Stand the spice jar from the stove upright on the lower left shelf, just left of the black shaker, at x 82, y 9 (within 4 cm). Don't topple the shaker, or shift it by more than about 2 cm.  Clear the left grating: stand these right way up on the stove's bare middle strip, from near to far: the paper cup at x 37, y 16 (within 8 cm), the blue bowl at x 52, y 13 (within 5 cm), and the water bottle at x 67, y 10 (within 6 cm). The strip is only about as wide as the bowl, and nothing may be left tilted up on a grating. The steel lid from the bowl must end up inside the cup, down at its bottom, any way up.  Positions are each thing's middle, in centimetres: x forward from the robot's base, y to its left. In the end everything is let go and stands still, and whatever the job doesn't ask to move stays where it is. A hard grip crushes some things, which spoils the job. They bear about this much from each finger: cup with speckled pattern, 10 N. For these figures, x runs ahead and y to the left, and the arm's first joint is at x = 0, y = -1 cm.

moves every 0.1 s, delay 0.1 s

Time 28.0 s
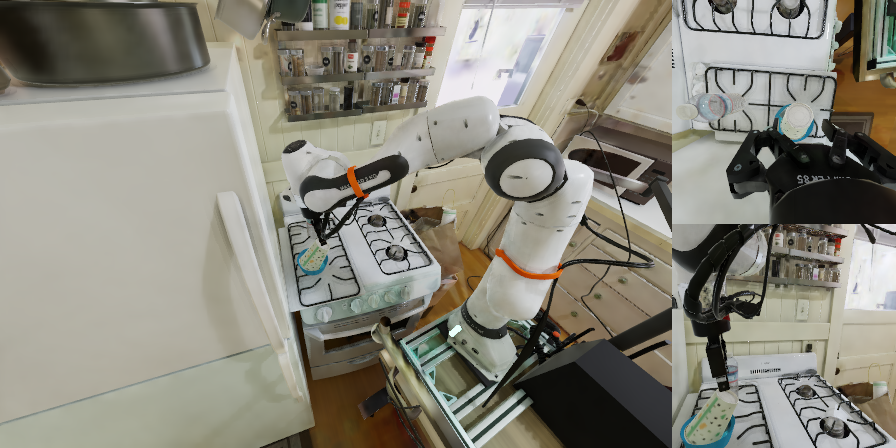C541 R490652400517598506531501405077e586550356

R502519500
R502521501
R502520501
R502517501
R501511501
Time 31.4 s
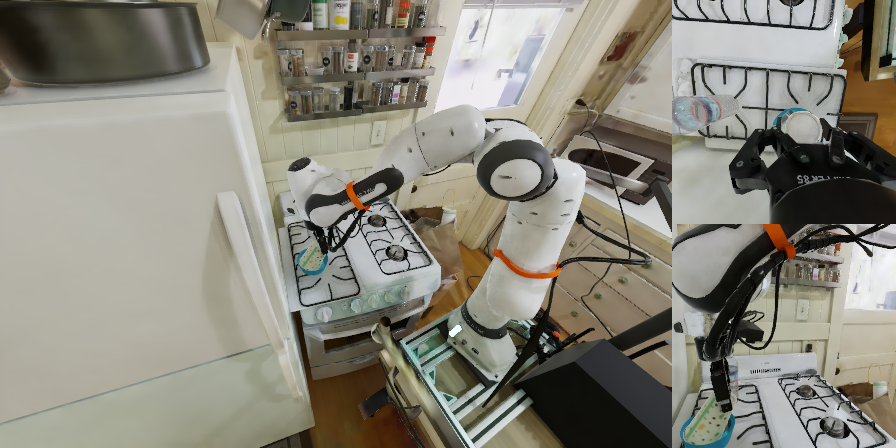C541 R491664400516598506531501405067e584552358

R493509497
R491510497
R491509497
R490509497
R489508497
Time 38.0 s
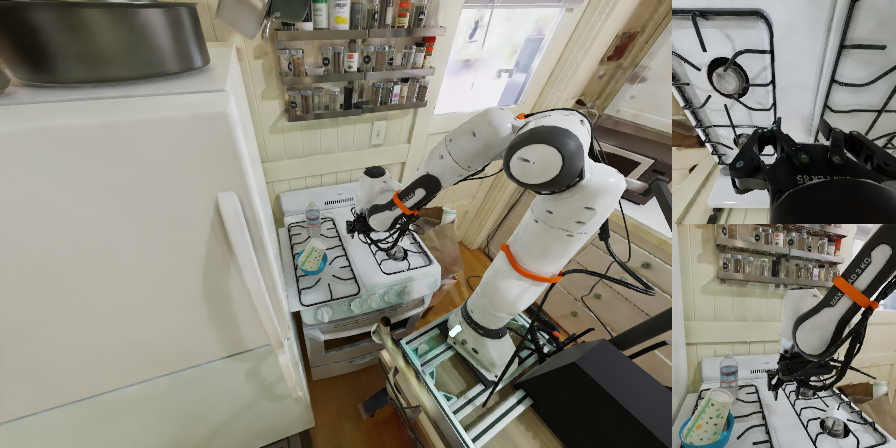C541 R529681430496599516403500475068e601546356

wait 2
R500493498499497499500
R498487497499493498500
R495469494498483496500
R492452490496475495500
R488438485495469494506
R485430481494465494506
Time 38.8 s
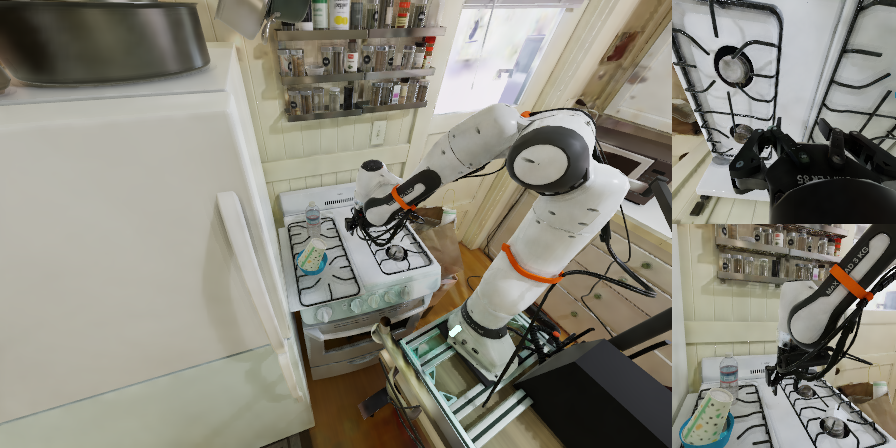C541 R527674431498599515408504461068e602545354

R481435475493463494507
R477442472493462494500
R470456468492461494500
R464466466492461493500
R457477462491461493500
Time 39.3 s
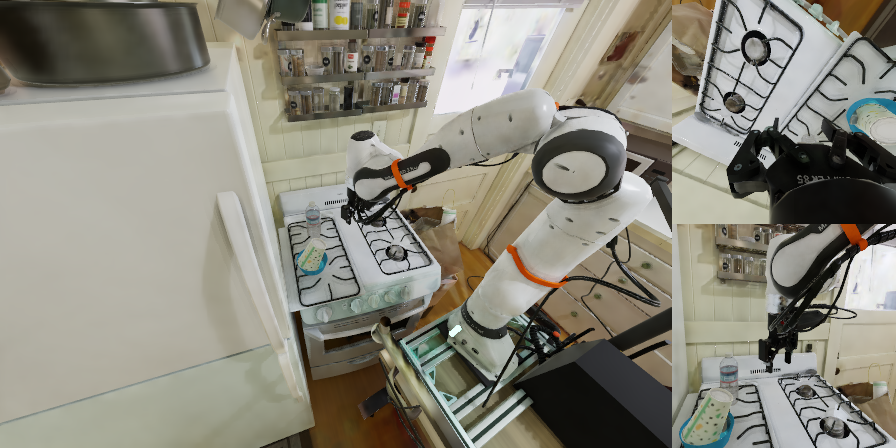C541 R521652426503599511435510425076e605544348

R452485461491462493500
R447493460491462493500
R444498460490462493500
R443500461491462493500
R443501462491461492500
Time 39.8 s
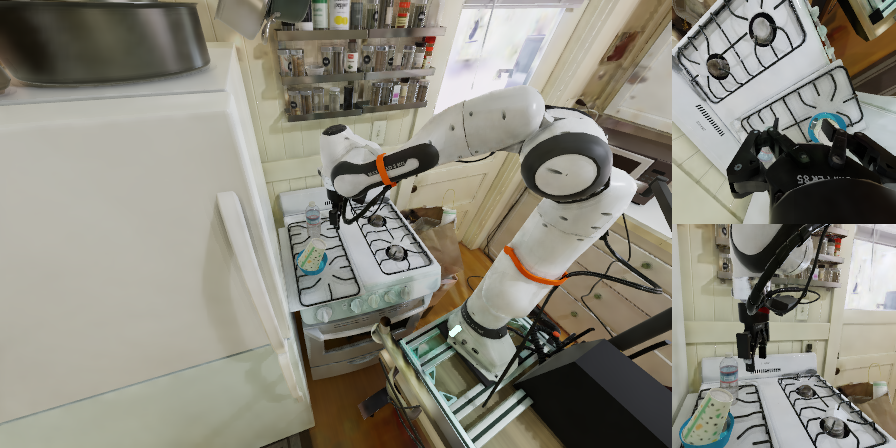C541 R505646413509599508477509403076e599545350

R445501464492462492500
R446500466493463492500
R459505475494472494500
R472509483495480495500
R485510491496487497500
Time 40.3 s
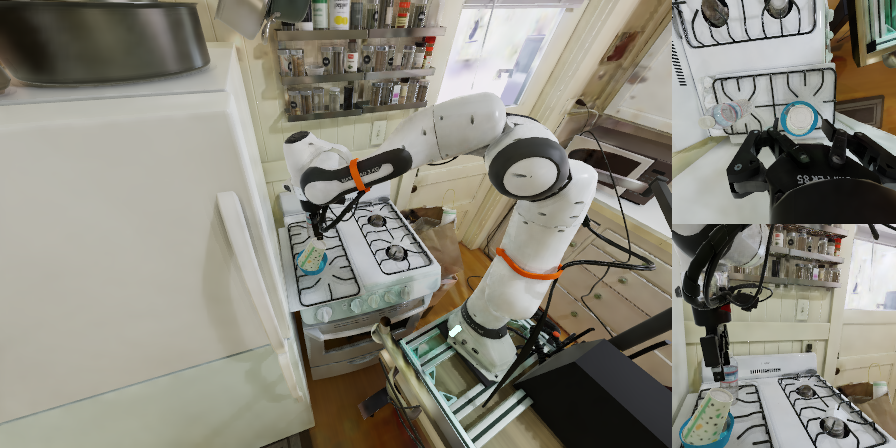C541 R487647401514599506517503402076e588550356

R493509495497492498500
R496504495498494499500
R497500494498495499500
R497498494498496500500
R497497494498496500500
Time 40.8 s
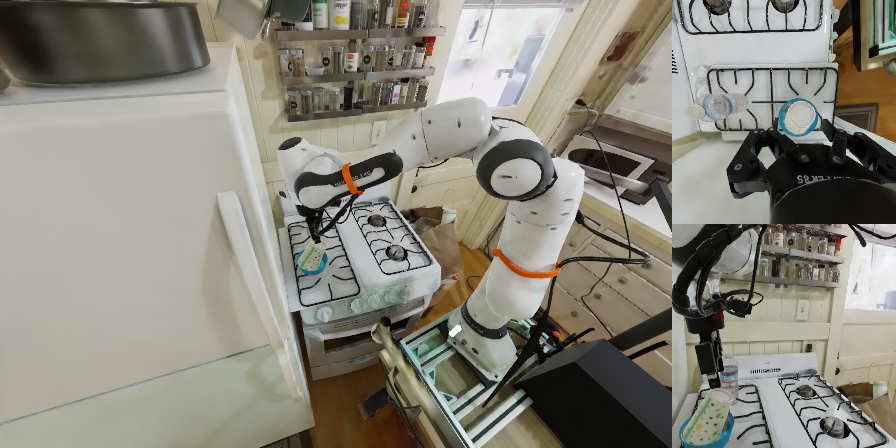C541 R485651401516599505523502403076e584552358

R498498493498496500500
R498498493498496500500
R498498493499497499500
R498499494
R499499495
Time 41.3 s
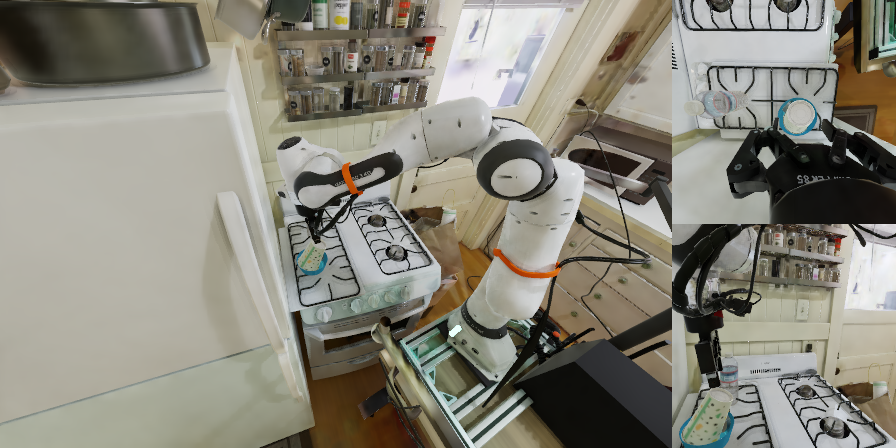C541 R485650400516599505526501403076e584552358

R499500498
hold
hold
hold
hold
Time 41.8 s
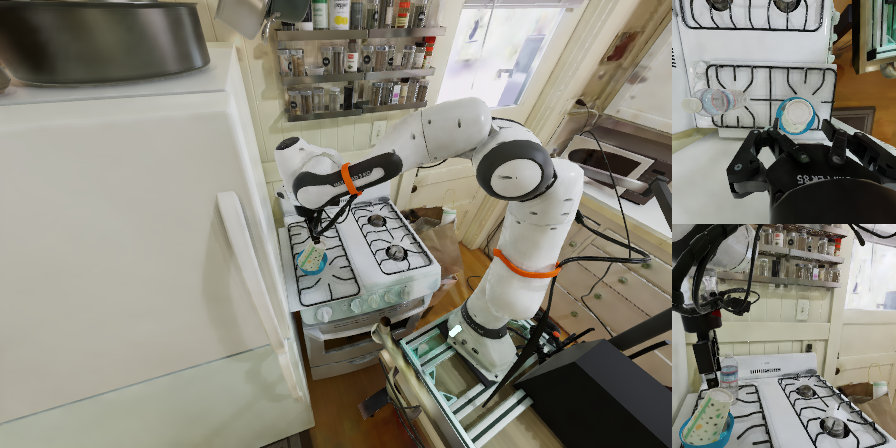C541 R485650399517598505527501404076e584552358

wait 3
R501503499499499501500
R501507498499497501500
R502513498499495501500
R503519497500493501500
R503523497500495501500
R503523498501496502500
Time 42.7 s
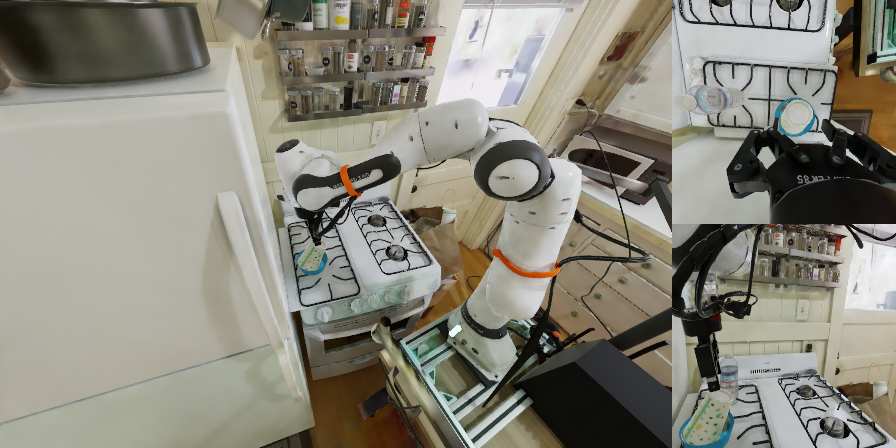C541 R485653399517598505531499405076e583553358

R502520500501498502500
R502514501
R502512502
R502511503502499502500
R503512503502499502500
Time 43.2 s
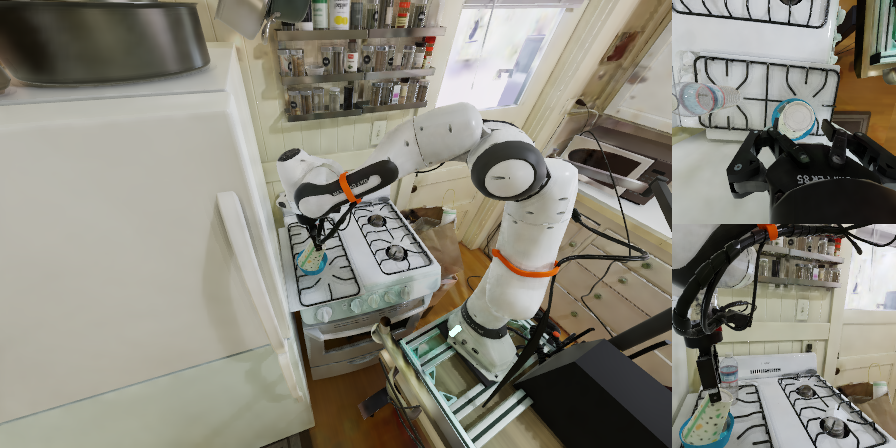C541 R485658398518598504532498405076e582553359

R503511503502499502500
R503511504502499502500
R502510504502499502500
R502508504503499502500
R502506504503499502500
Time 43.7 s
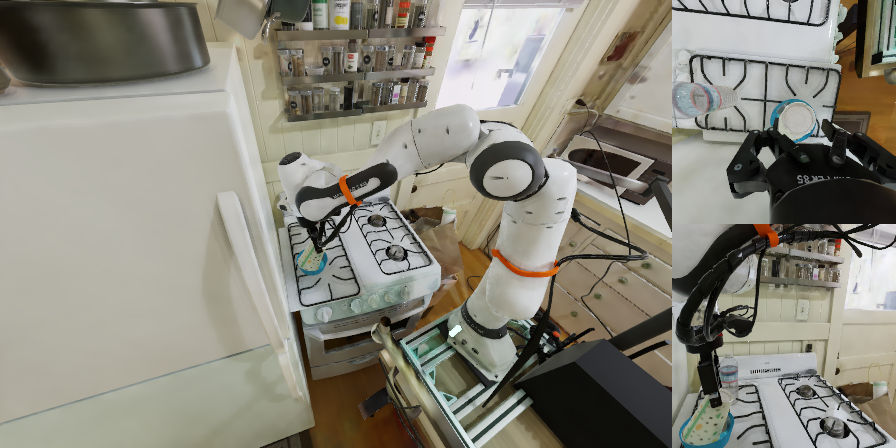C541 R486661398518598503532497405076e582553359

R502505504503499502500
R502504505503499502500
R502503505503499502500
R503503504
R503501502
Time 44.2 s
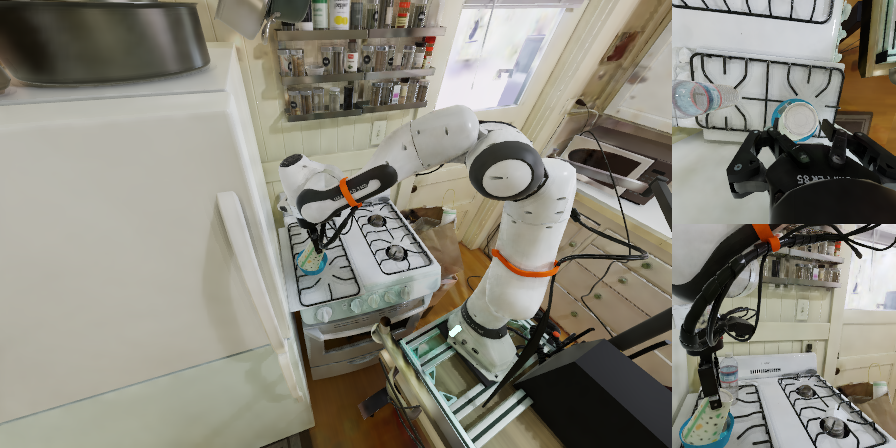C541 R485662399516599505533499406076e582554359

R503498501
R503496500
R502496499
R501497499
hold
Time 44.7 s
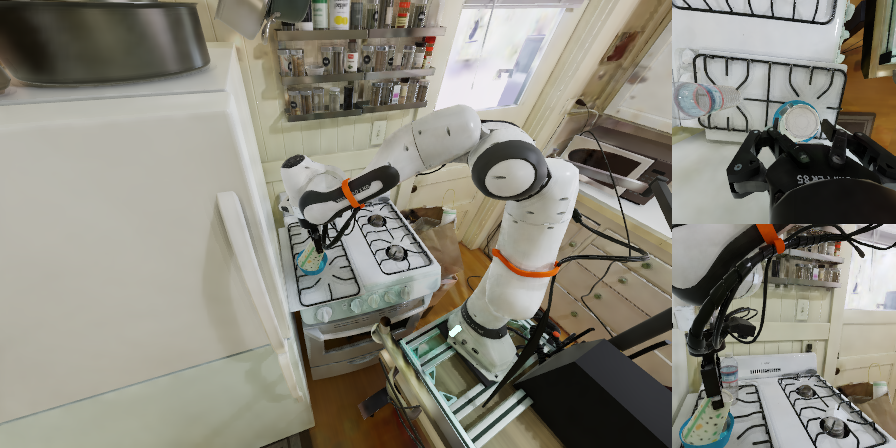C541 R486662399516599506533501406076e583553359

hold
hold
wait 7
R499501500499500500491
R499502500499499500491
R498502500499499500493
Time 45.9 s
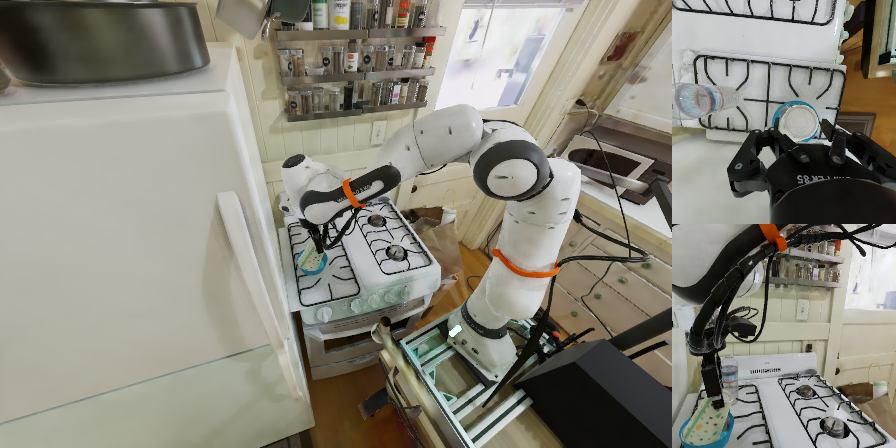C541 R486662399516599506533501406070e583553359

R498503500499498500500
R498503500
R498502501500497500500
R497502501500497500500
R497503501500496500500
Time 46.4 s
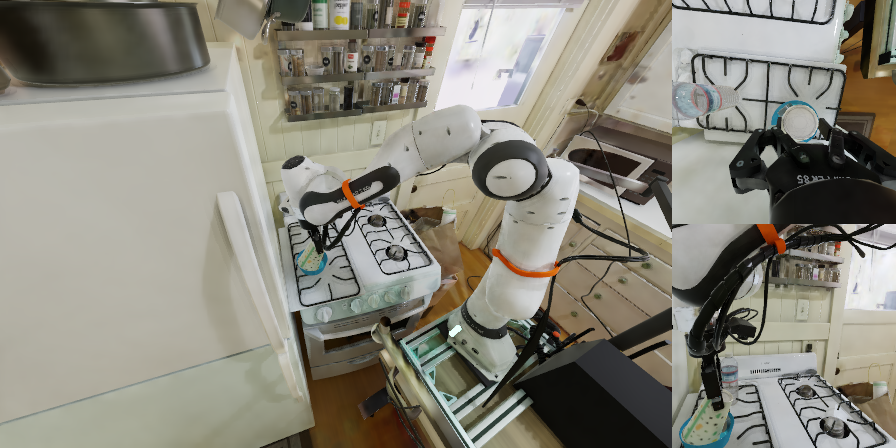C541 R486663398516599506533500406067e583553359

R496505502500496500500
R495507502500497500500
R495507502
R494507501
R494507501
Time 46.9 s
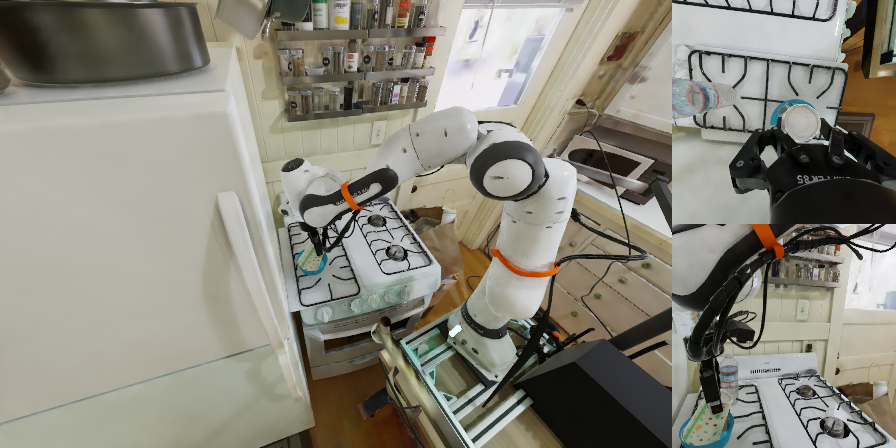C541 R486665398516599506534500406067e582554359

R493506501
R493507501
R492507501
R492507501
R492507501
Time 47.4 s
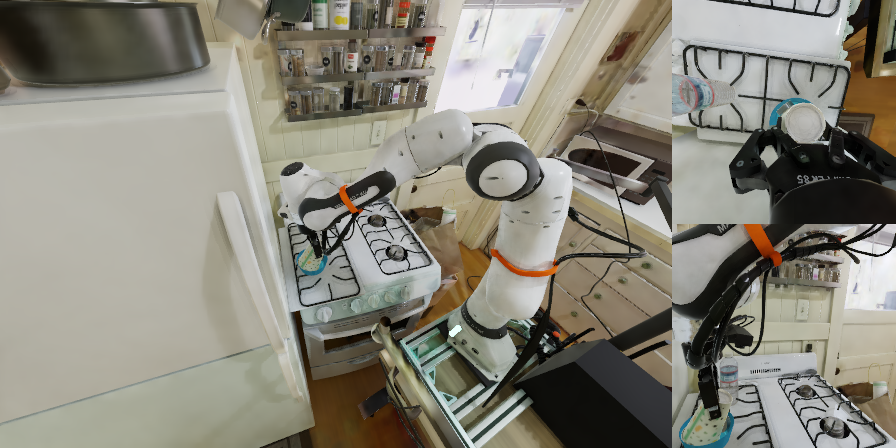C541 R485667398516599505535500406067e580555360

R491507501
R492506501
R492507500
R492508499
R492510499
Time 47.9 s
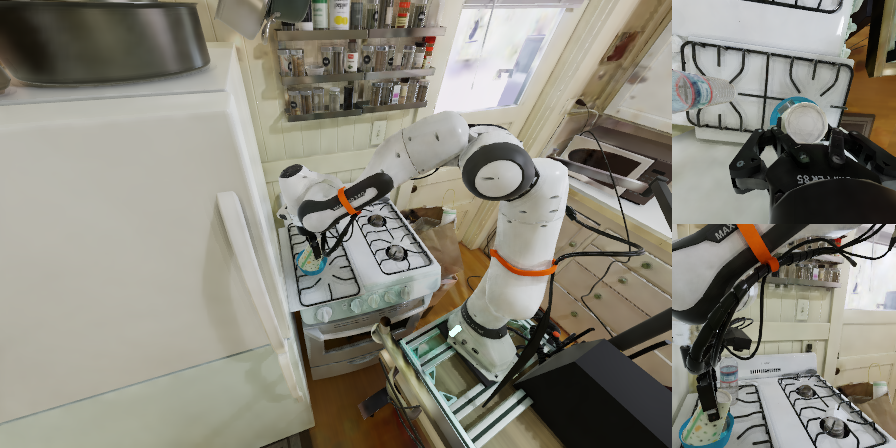C541 R484669398515599506536500407067e579555361

R492511498
R491513498
R500500500
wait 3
R500496500
R500492500
R500482500
R500472500
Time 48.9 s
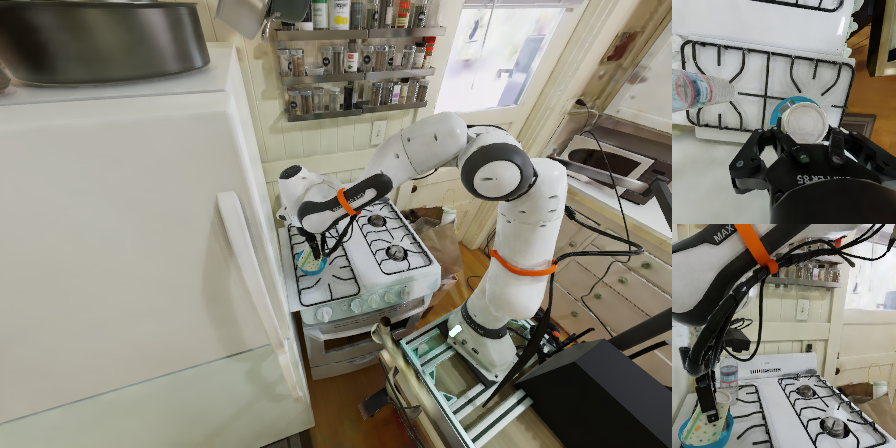C541 R483669398515599506536500407067e579555361

R501467499
R503467498
R504475496
R504484495
R504491495
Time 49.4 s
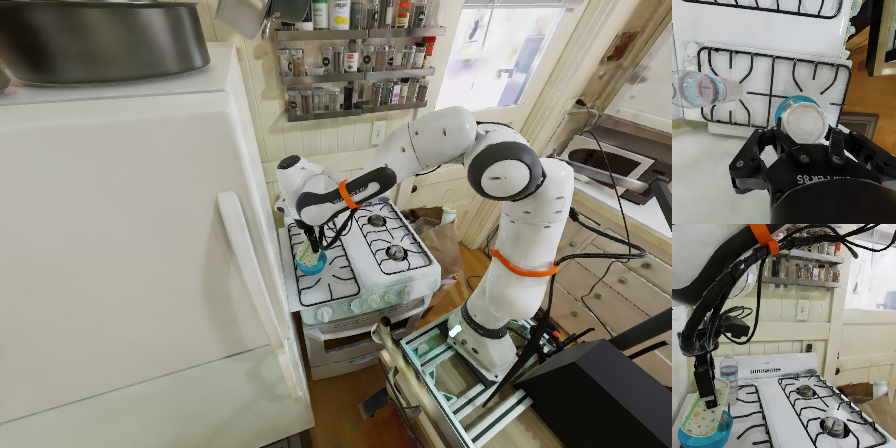C541 R482661399514599508535503407067e581554360

R504494495497499499500
R503495495
R502495497
R501496499
R501498500
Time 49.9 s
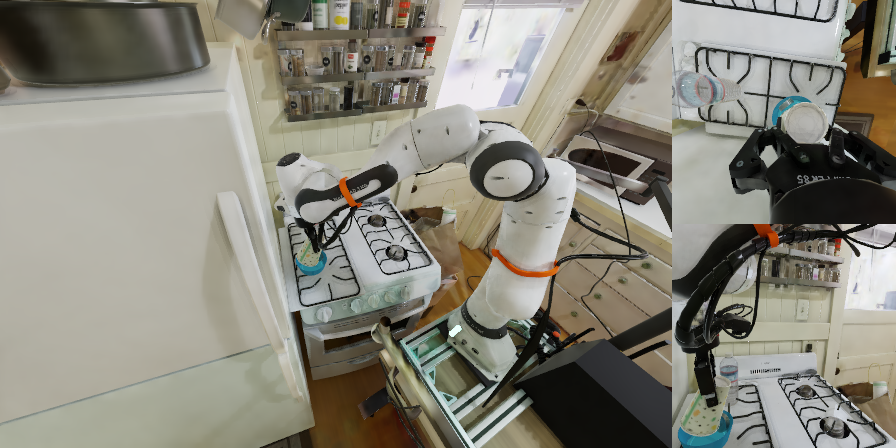C541 R483660398515599506536500407067e582554359

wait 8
R500496500
R499491500
R501478501500502500500
R503466502501504500500
R514469512502515503500
